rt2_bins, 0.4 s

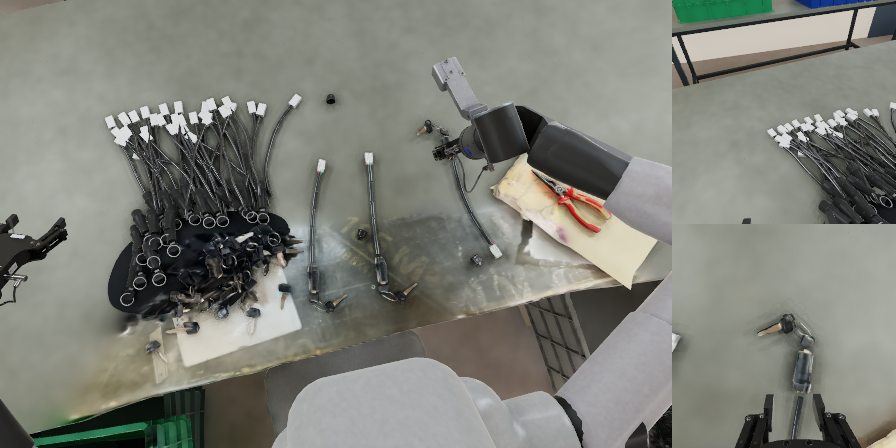R 480 -282 70, 32 -2 -95, 9 -99 6, 37. L 467 441 201, 76 -28 -59, -35 -94 0, 70. Camera 119 39 997, 28 -7 -96, -25 -97 0

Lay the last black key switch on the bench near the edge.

0 132 121 127 131 126 111 121 128 128 128 128 128 128 0
